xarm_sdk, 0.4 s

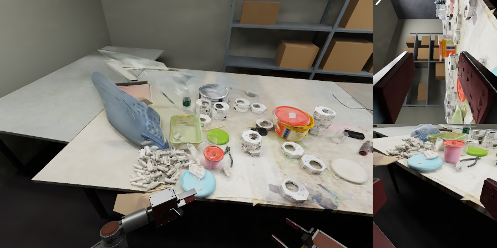R 315 -345 157, 77 58 -25, 60 -80 1, 84. L 420 -27 202, 43 -90 -1, -1 1 -100, 36. Base. Camera 57 -1 838, 78 0 -62, 1 -100 1
right.set_servo_cartesian([315.1, -345.1, 157.1, 178.5, -75.4, 38.4])
right.set_gripper_position(850)
left.set_servo_cartesian([419.7, -27.3, 201.5, -90.6, -0.3, -154.6])
left.set_gripper_position(367)
base.move(0.0, 0.0, 0.0)

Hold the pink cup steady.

right.set_servo_cartesian([315.2, -345.1, 157.3, 178.0, -75.5, 38.8])
left.set_servo_cartesian([419.5, -27.4, 201.4, -90.6, -0.3, -154.6])
left.set_gripper_position(351)
base.move(19.7, -0.8, 0.8)
